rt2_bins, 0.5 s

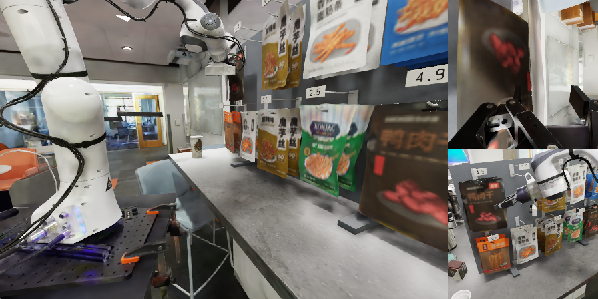R 465 489 507, 27 91 -32, -96 29 3, 60. Camera 316 -531 291, 13 97 -19, 99 -14 -3

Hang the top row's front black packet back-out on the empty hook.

0 128 128 128 128 127 128 81
